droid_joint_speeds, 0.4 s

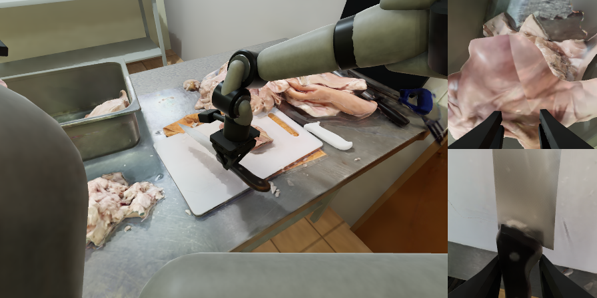R joints -89 9 -95 -76 123 58 17, 418 34 80, -7 7 -100, 69 -72 -10, 35. L joints -53 75 -34 -73 -4 35 -70, 493 622 218, 22 24 -95, -59 -74 -32, 29. Torso joints 706. Base. Camera 63 59 502, 69 -1 -73, 0 -100 2

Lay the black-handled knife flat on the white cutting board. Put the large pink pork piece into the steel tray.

[0.00, 0.00, 0.00, 0.00, 0.00, 0.00, 0.00, 1.00, 0.00, 0.00, 0.00, 0.00, 0.00, 0.00, 0.00, 1.00, 0.000, 0.002, 0.051, -0.025]
